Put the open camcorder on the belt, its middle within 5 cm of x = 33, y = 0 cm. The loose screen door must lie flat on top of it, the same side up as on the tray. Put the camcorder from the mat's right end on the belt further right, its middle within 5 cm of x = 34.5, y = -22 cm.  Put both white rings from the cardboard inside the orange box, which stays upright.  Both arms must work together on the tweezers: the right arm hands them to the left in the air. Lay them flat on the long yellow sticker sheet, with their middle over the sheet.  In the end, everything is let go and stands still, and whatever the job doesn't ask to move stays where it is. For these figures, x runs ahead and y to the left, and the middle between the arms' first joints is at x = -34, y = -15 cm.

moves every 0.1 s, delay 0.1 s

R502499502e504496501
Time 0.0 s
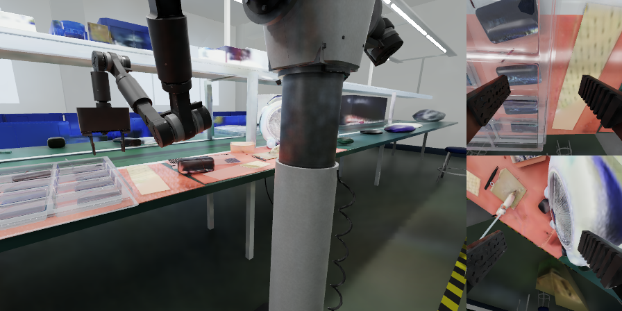C512 R569484558504600495521504598080e628470564 L392539432501600500578499563080e453515400

R508495507502498500500e515486505
R515490513504495500500e531472509
R525486518504495500500e546459509
R535483521504496500500e561449505
R543481520503497501500e571443497
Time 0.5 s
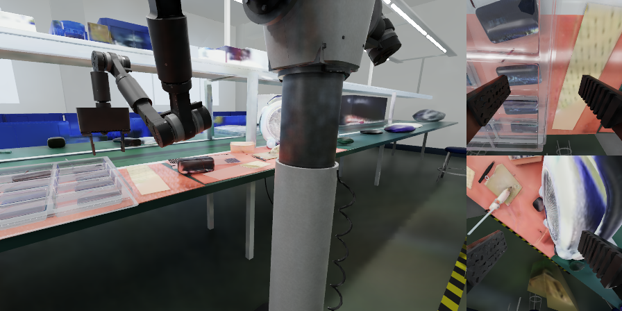C512 R575479563502600500512500599080e643457566 L392539432501600500578499563080e453516400

R551480517501499502500e580441485
R556481513499502505500e586444471
R558483507498505508500e588451457
R557485500496509511500e584462446
R552487495495510514500e577475438
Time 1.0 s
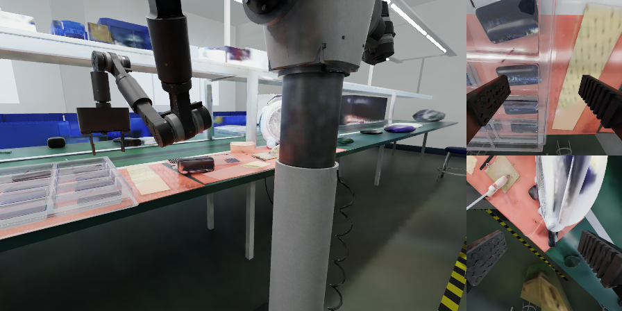C512 R599471568489599498510503600080e683431553 L392539432501600500578499563080e453516400

R546489493496511516500e568486434
R537491492496512517500e555496436
R528492493497511516500e542502444
R521495495498509511500e529505457
R513498496498506507500e516504474
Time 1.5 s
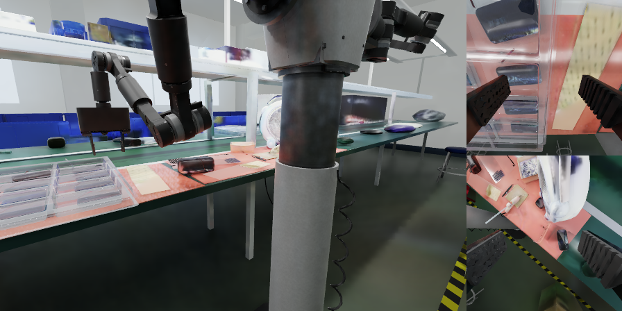C512 R616466565460592496523515596080e712426524 L392539432501600500578499563080e453516400

R507500498499503502500e506502489
R503500499
hold
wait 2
R500505502e500499501
R497516509500499500500e498496503
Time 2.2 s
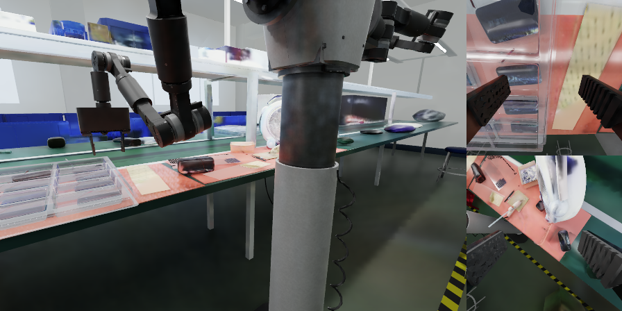C512 R618465564456590497526516595080e715426519 L392539432501600500578499563080e453516400

R494532517500498499500e495493507
R494550522501498497500e493490511
R497565522501497496500e491490513
R503579521501496494500e489491516
R511588516502495493500e488494517
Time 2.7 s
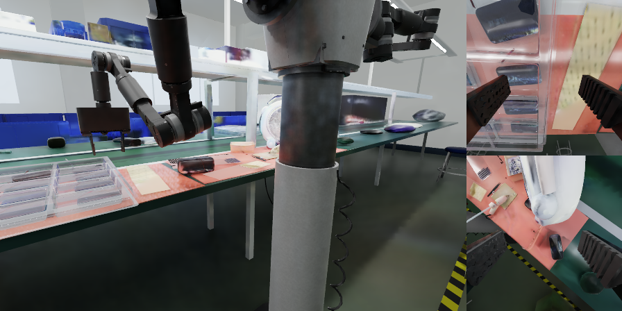C512 R615488576458591499521510597080e713423523 L392539432501600500578499563080e453516400

R519592508502494492500e488497516
R526589501502494492500e489499516
R529581494502493492500e490501514
R529568490502493493500e491503512
R525551488501495494500e494503508
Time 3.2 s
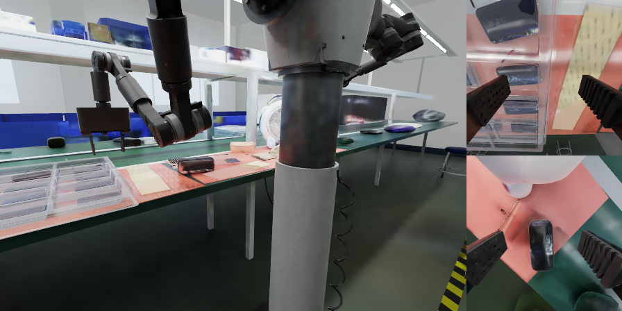C512 R625530580469595503509500600080e707422531 L392539432501600500578499563080e453516400

R517531490499497496500e496503505
R507512495e498501502
R502503499
R501500499
hold
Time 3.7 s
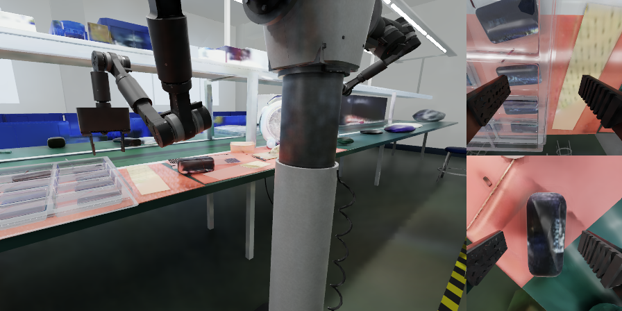C512 R630542577474596501505500600080e705423533 L392539432501600500578499563080e453516400

hold
R501506501
R500512502
R501514502
R500512501
R500513500
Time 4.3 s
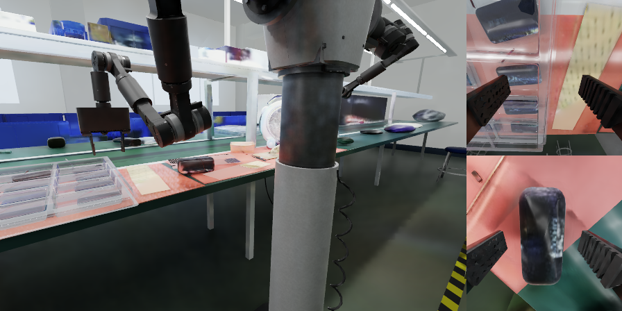C512 R631546579473596502505500600080e704425535 L392539432501600500578499563080e453516400

R500514500
R500512499
R500512499
R500514499
R500509498
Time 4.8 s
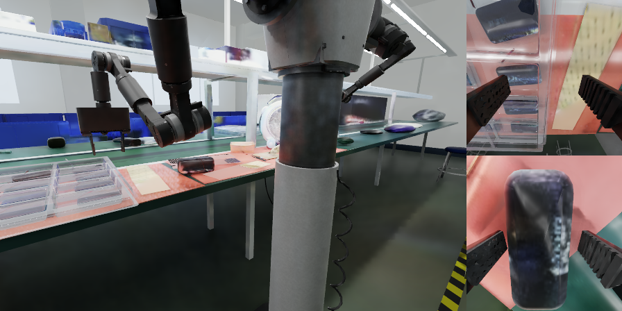C512 R630552579473596502506500600080e703428537 L392539432501600500578499563080e453516400

R501505498
R501503500
R500501500500501500492
R500500499500501500492
R500499499500500500485
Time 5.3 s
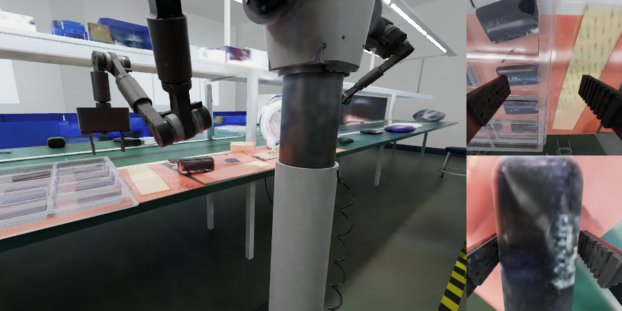C512 R630555579473596502505500600074e702429538 L392539432501600500578499563080e453516400

R500499500500500500485
R500498500500500500485
R500498499500500500485
R500492500500500500485
R500487500500500500492
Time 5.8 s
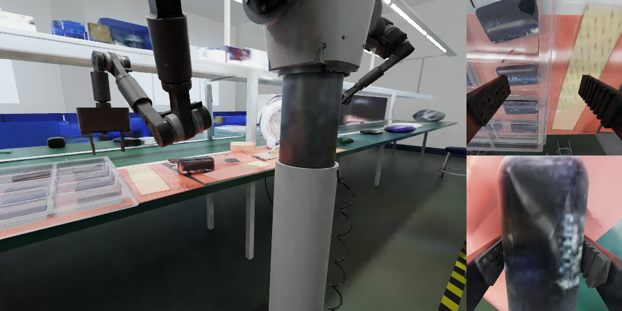C512 R631554578474597501505500600060e702428537 L392539432501600500578499563080e453516400

R500486501501500500492
R500485501501500500492
R500485501
R500485501
R500485501
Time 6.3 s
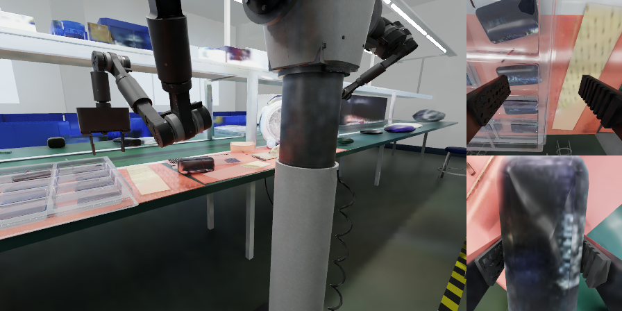C512 R631547578474597502505499600060e704425535 L392539432501600500578499563080e453516400

R500485501
R500491501
R500496501
hold
hold
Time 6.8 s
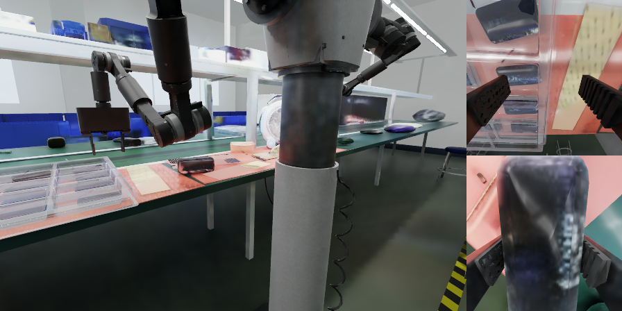C512 R631543579474597502505499600060e705423533 L392539432501600500578499563080e453516400

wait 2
R497499495498498500490e500501500
R490495480495493501490e500502500
R481488462492485502490e501503499
R474480446490478503490e500505500
R472471437489473504490e500506501
R477465432488468505490e499506502
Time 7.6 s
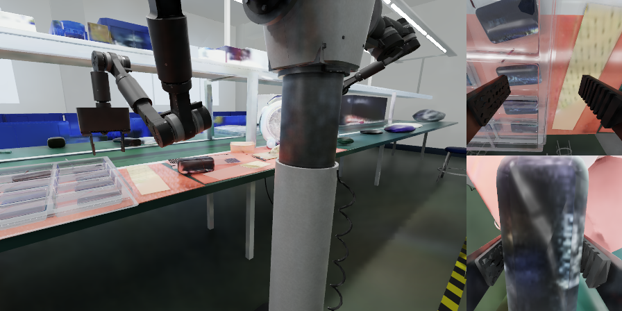C512 R622535555475594478474516595060e705425534 L392539432501600500578499563080e453516400

R483460432488465506490e498505503
R494458435489465505490e497504504
R502460444491468505490e498502503
R509466454492472504490e497501503
R510475468494479503490e497500503
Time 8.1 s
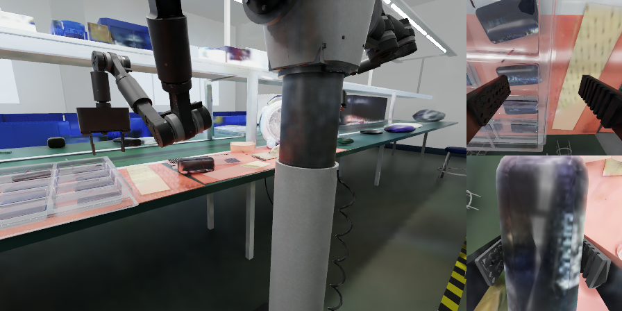C512 R620516524490585449426527561060e704426535 L392539432501600500578499563080e453516400

R507485482496487501490e498499503
R501494495499495501490e498499502
hold
hold
hold
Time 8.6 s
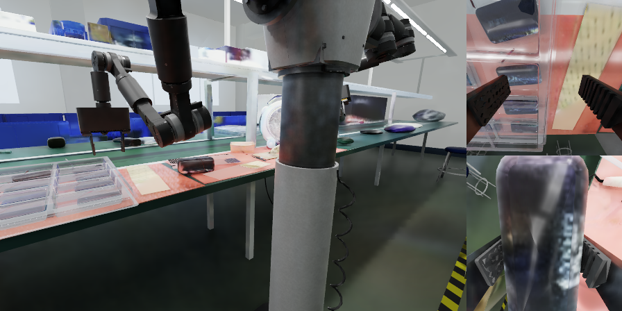C512 R622510517497583444416528546060e703427536 L392539432501600500578499563080e453516400

hold
R499502502501500499490e498501503
R494507507503498498490e491506511
R485514513506496497490e481512521
R475521519509495496490e471520530
R463526522512495497490e461528535
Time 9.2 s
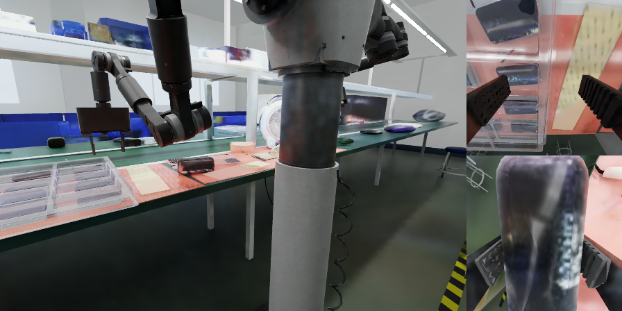C512 R618515522502587450415528545060e697431542 L392539432501600500578499563080e453516400

R449530521513495499490e453536536
R434532518513496502490e443547535
R418532512513499506490e436557530
R404531504512502509490e430566521
R395526494510506513490e427572509
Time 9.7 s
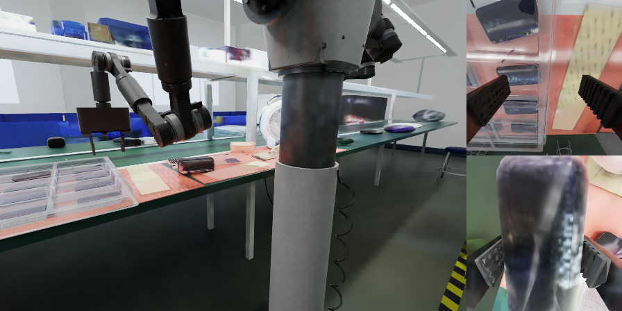C512 R586530534500597475414513549060e670453557 L392539432501600500578499563080e453516400

R386518482507510516490e425577495
R386509476504515518490e425578481
R387500470499520519490e427578467
R397493468495523518490e432572455
R408488470492525517490e438565446
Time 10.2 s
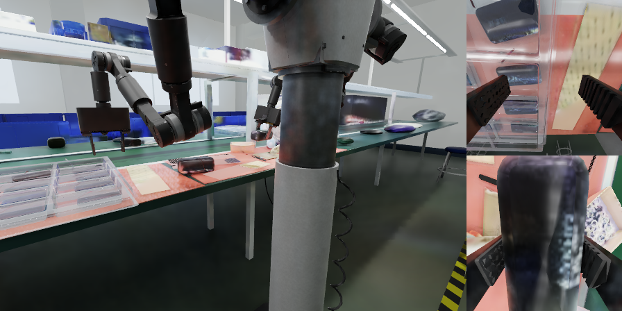C512 R528536528467594492434483573060e633491551 L392539432501600500578499563080e453516400

R423485475488527515490e446555441
R437486482487527513490e453545439
R449488487486526510490e459536440
R463492491486523507490e465527445
R473495494488519505490e473519453
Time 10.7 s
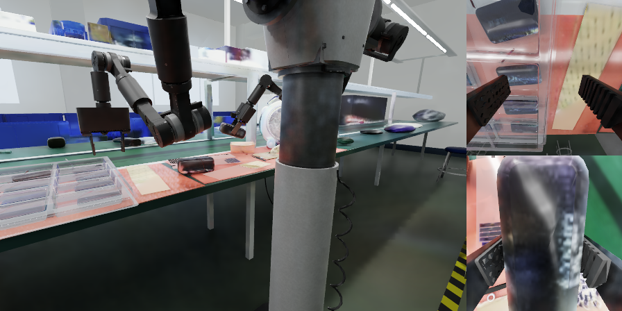C512 R493529521443582498482490598060e608515523 L392539432501600500578499563080e453516400

R482497495491514503490e481512466
R490498496495508502490e490506480
R497499497498503501490e497503492
hold
hold
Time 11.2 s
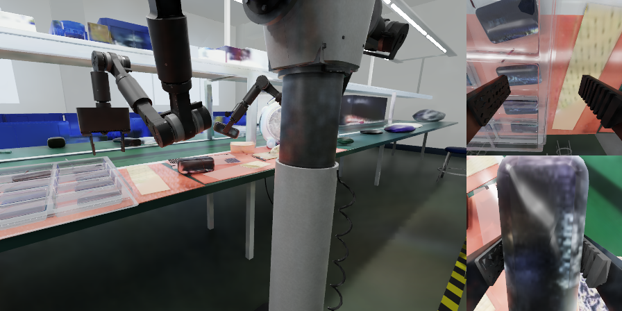C512 R487528520440580500501501600060e599520510 L392539432501600500578499563080e453516400

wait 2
R498501502e498499501
R492503507499502499490e494496503
R486506513498504497490e487492506
R480509519497505496490e480488508
R475511523497506496490e476485510
R472513526497508494490e472481512
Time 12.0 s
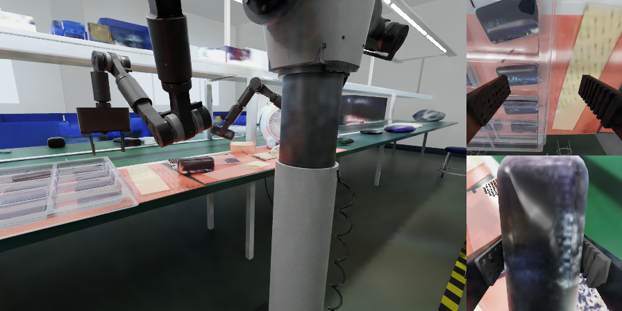C512 R481532527444583501508504600060e594517512 L392539432501600500578499563080e453516400

R471514527497508493490e468477512
R470513527497508493490e467474512
R473514526498509492490e466471512
R476514524499509491490e467469511
R477511523499508492490e467467510
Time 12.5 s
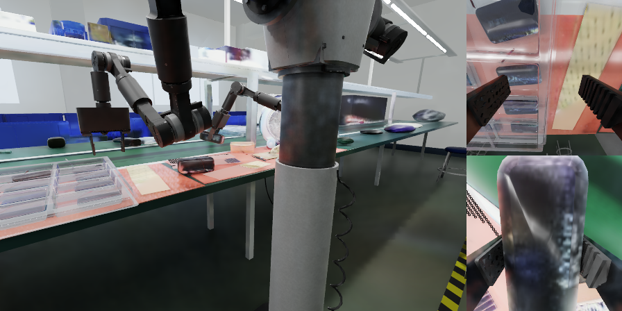C512 R467541541456590505525507596060e578504518 L392539432501600500578499563080e453516400

R483510521499508492490e470467508
R487508518500507492490e472468506
R489506516501506492490e475469504
R493504513501506493490e479473503
R496502510501505495490e484478502
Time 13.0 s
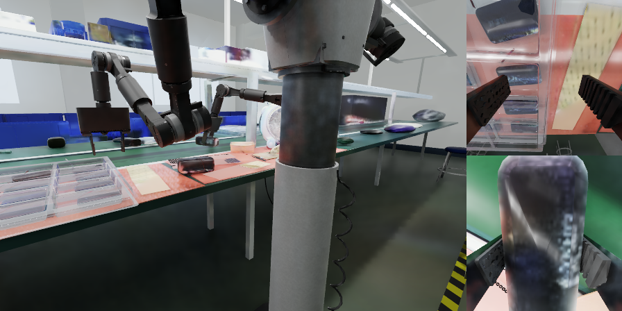C512 R460547551471595510540503592060e564489522 L392539432501600500578499563080e453516400

R498501508501503497490e490484502
R499500504e494490501
Re497496500
hold
hold
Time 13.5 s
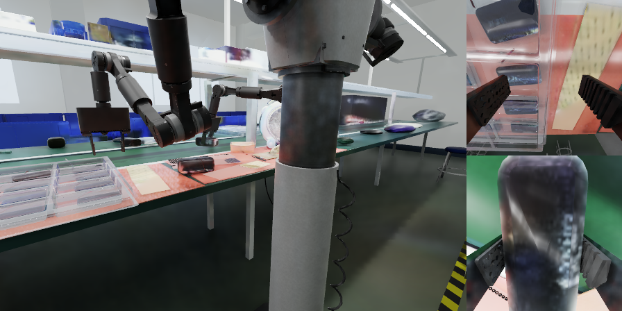C512 R459548554476596512543500590060e560483522 L392539432501600500578499563080e453516400

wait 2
R500506500
R500512500
R501514500
R501511500
R500509499
R500509499
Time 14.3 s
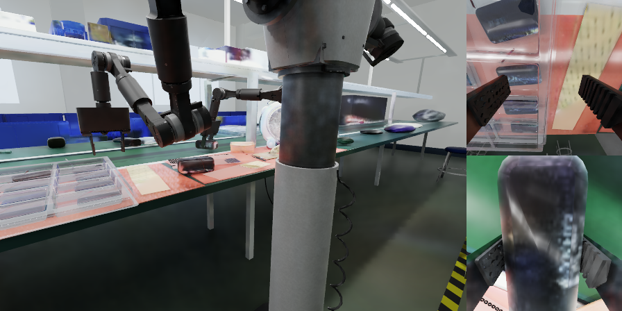C512 R459553555476596512544500590060e560484522 L392539432501600500578499563080e453516400

R501505499500500499521
R501502500500500499521e499496502
R499500500500500500509
hold
hold
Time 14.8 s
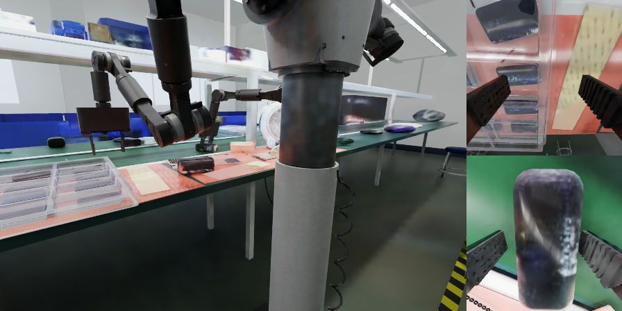C512 R459554554476596512543500590080e559483522 L392539432501600500578499563080e453516400

hold
R500494500
R500488500
R500486501
R500486501
R499486501
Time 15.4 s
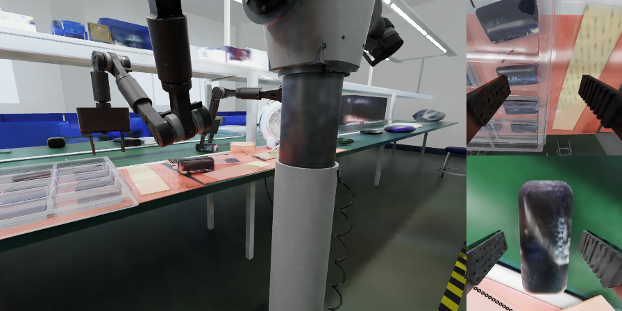C512 R459550554476596512543500590080e559483522 L392539432501600500578499563080e453516400

R499486500
R500492500
R500498501
hold
hold
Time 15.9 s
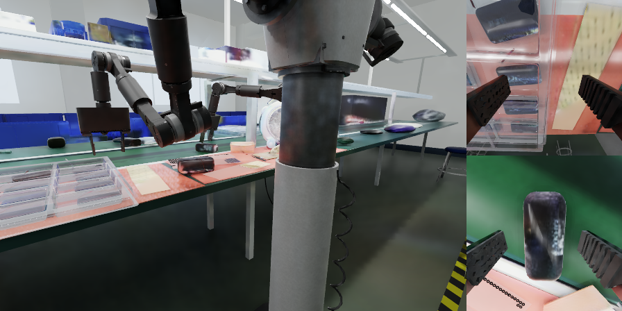C512 R459546554476596512543500590080e560482523 L392539432501600500578499563080e453516400

hold
R500499493501498499500e501501499
R501499472504493498500e505507498
R505501448507486497500e511515498
R513505431508482496500e514518498
R519510431506483496500e514516498
R516510452504487497500e510511499
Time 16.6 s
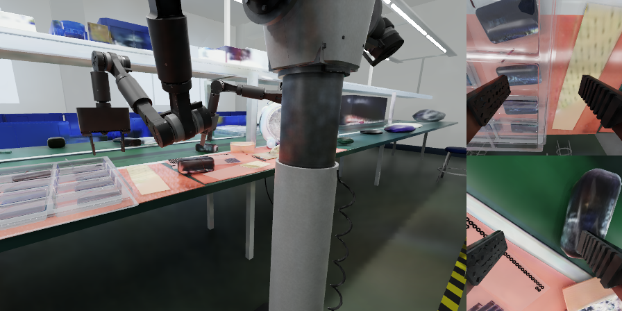C512 R462546531478596516524489596080e563486523 L392539432501600500578499563080e453516400

R508506480502494498500e504505499
R502502496
hold
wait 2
R499498499500499501500e502499503
R498491496501496503500e504495510
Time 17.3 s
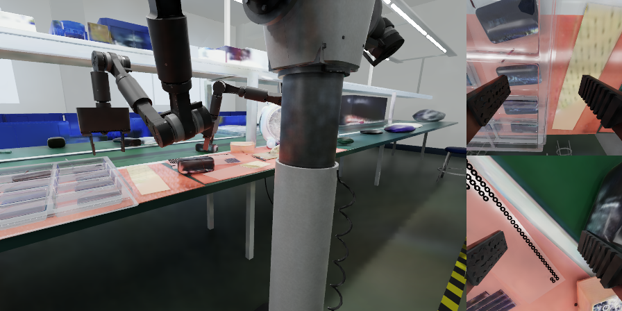C512 R465548522479596517515486598080e566488523 L392539432501600500578499563080e453516400

R498485493503492504500e506488518
R502482489504488504500e508481526
R510483484504484503500e512475533
R523488482503482501500e515469538
R538496480502482498500e519463540
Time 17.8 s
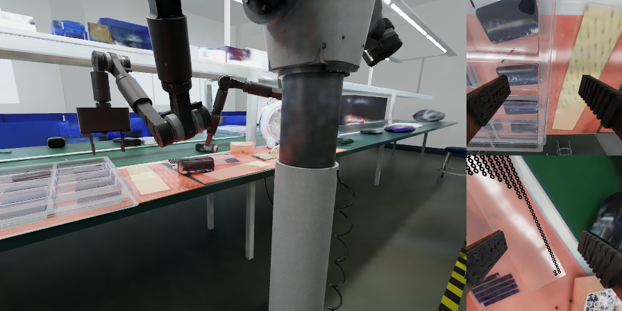C512 R468542513470594514495484599080e570480534 L392539432501600500578499563080e453516400

R555505482502482495500e521459540
R570512487501484491500e523457537
R582515494500487488500e525456534
R587515499499490486500e525458530
R585513502498494485500e523462524
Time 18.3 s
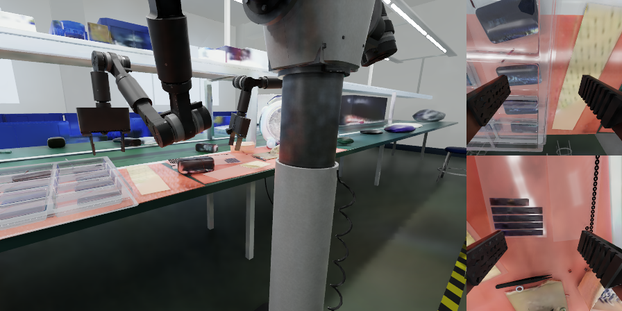C512 R503547502482598504465490593080e581460553 L392539432501600500578499563080e453516400

R576509506498497487500e521466519
R558505506499498490500e517474513
R535502505500499494500e510485508
R513500503e505493503
R502500502
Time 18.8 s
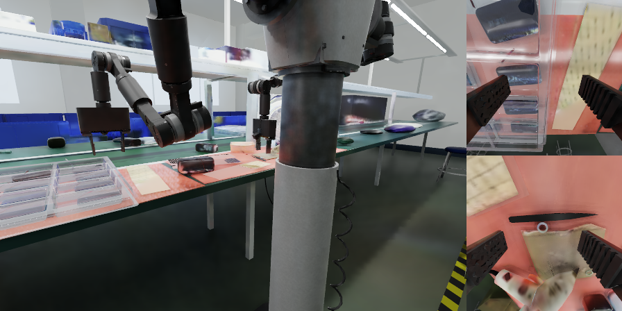C512 R533550503500600500459500591080e589447560 L392539432501600500578499563080e453516400

hold
hold
hold
R500502500500498500492
R500505500500497500492
R500505500500497500485
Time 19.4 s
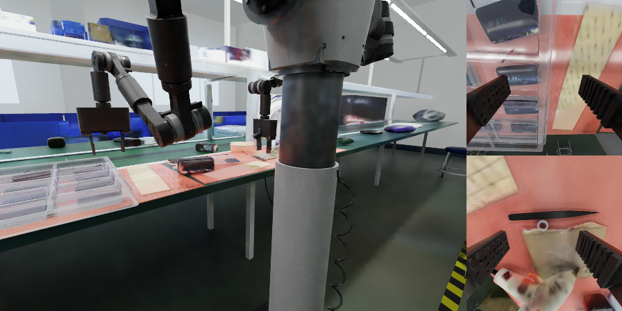C512 R533551503500600500458500591074e589447560 L392539432501600500578499563080e453516400

R500505500500497500485
R499505499500497500485
R499503499500498500485
R500503500500499500485
R500503500500499500485
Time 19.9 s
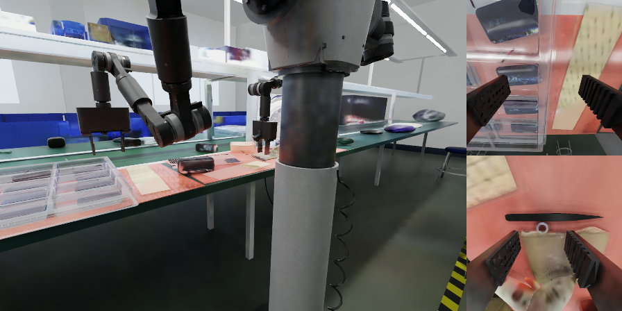C512 R533553503499600500454499589046e589448560 L392539432501600500578499563080e453516400

R500503500500500500489
R500503500500500500494
R500503500
R500503500
R500503500
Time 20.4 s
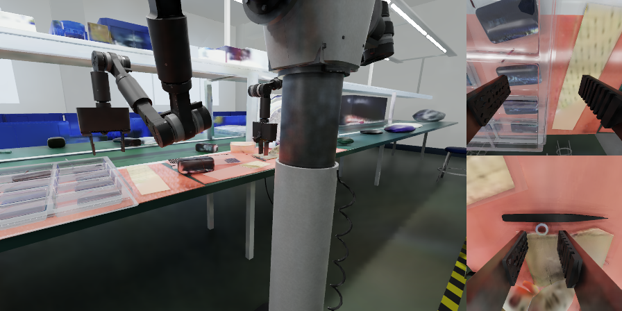C512 R533554503499600500453499588033e589449560 L392539432501600500578499563080e453516400

R500502500
R500502500
R500503499
R500503499
R500502500
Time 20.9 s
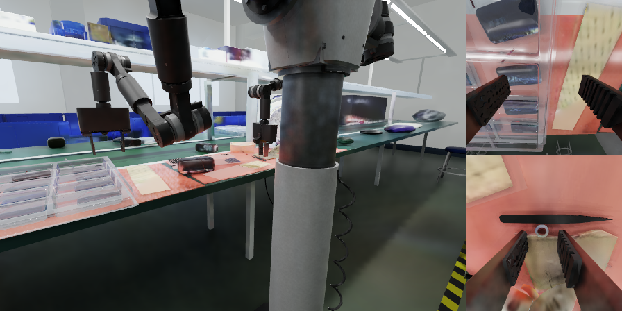C512 R533556503499600500453499588033e589449560 L392539432501600500578499563080e453516400

R500502500
R500502500
hold
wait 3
R500503500
R500506499
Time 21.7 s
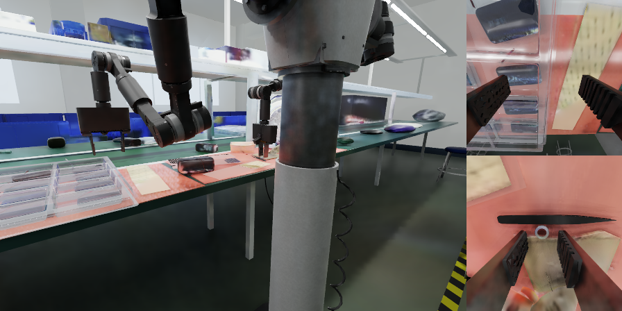C512 R533557503499600500453499588033e589450560 L392539432501600500578499563080e453516400

R500505499
R500503499
R500501500500500500494
R500500500500500500494
R500500500500500500487
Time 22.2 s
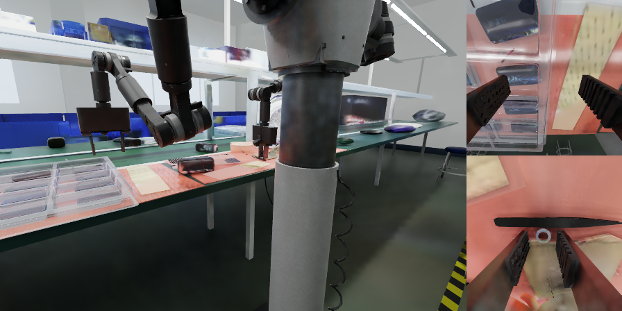C512 R533558503499600500453500588029e588451559 L392539432501600500578499563080e453516400

R500500500500500500487
R500500500500500500488
R500500500500500500490
R500500500500500500492
R500500500500500500495
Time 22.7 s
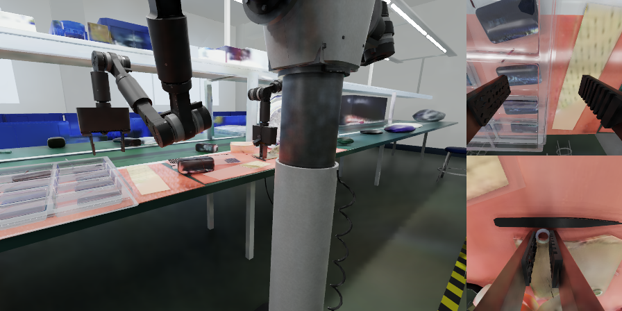C512 R533558503499600500453500588014e588451559 L392539432501600500578499563080e453516400

R500500500500500500495
R500494500500500500504
R500488500
R499486501
R499485501
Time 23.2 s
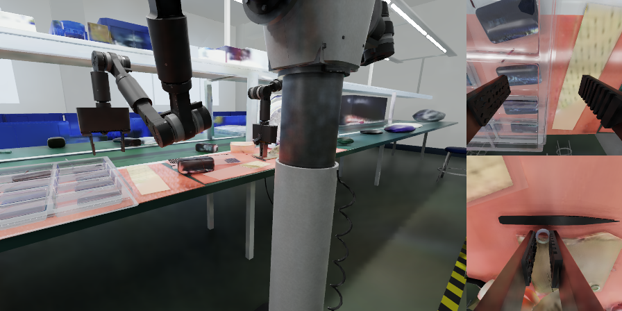C512 R533555503500600500453500588014e588449560 L392539432501600500578499563080e453516400

R499485501
R499488500
R499488500
R500486500
R500485501
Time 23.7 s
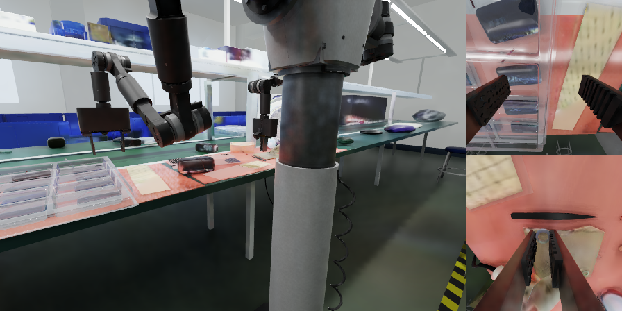C512 R533549503500600500452500588014e589445560 L392539432501600500578499563080e453516400

R500485501
R499485500
R499487500
R499494501
hold
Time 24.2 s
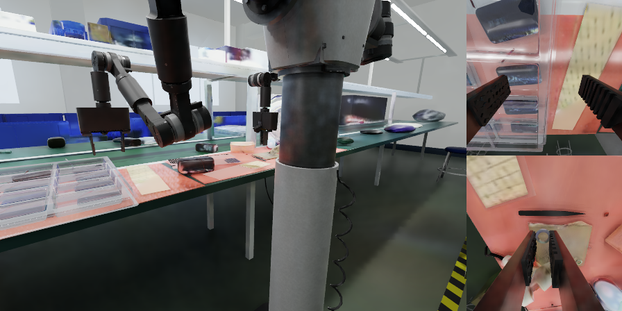C512 R533542503500600500452500588014e589441561 L392539432501600500578499563080e453516400

Re499495500
Re498495500
hold
hold
hold
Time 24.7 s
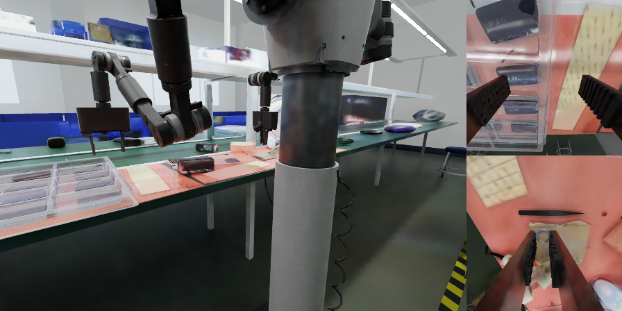C512 R533542503499600500452500588014e590438562 L392539432501600500578499563080e453516400

R485504525504501504500e503494502
R455508584514501513500e511483506
R442503632523501518500e518475508
R461495614520501514500e516479507
R487495552509500505500e508489503
R499498512
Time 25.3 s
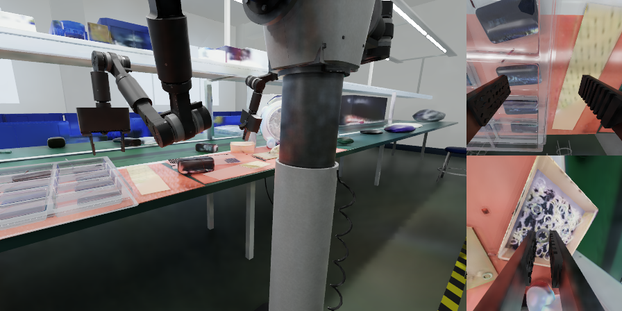C512 R513542547478594526457467584014e595432564 L392539432501600500578499563080e453516400

hold
hold
hold
R499506501
R498511502
R500509501
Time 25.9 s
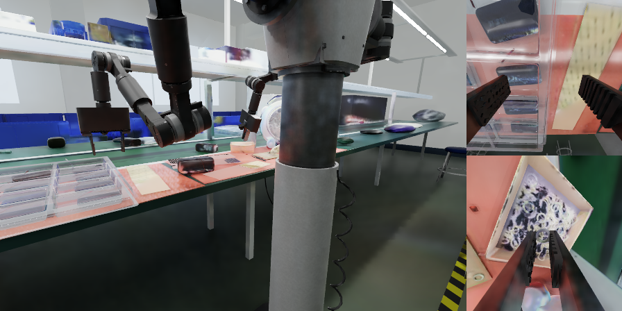C512 R513543548478594527457466584014e595432564 L392539432501600500578499563080e453516400

R500510501
R499512503
R499510502
R500505500500500500518
R500501500500500500518
